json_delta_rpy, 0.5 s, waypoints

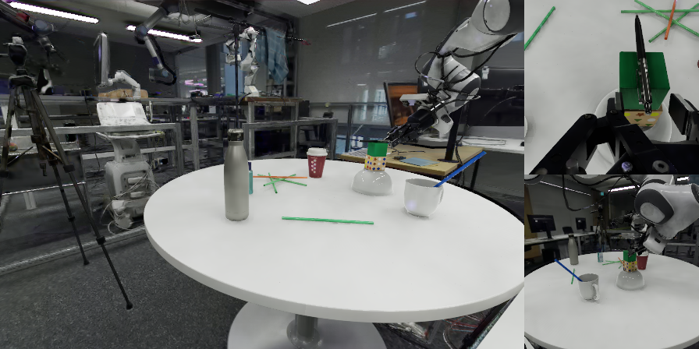R 620 -284 179, 35 72 -60, 90 -44 0, 49. Camera 85 620 312, 81 -52 -26, -54 -84 1

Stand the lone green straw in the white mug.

{"arm": {"position": {"x": -22.7, "y": -33.7, "z": 62.3}, "rotation": {"roll": -7.0, "pitch": -2.5, "yaw": 11.3}, "grip": 0.43}}
